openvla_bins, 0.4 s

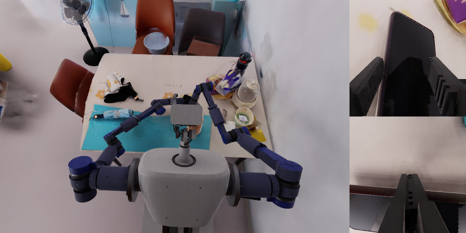R 124 -78 1459, -8 33 94, -42 84 -33, 0. L 50 -120 1462, 64 -12 76, 76 2 -64, 36. Camera 1286, 0 -48 -88

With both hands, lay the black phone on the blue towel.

110 130 126 128 126 124 0 109 131 125 129 126 124 111
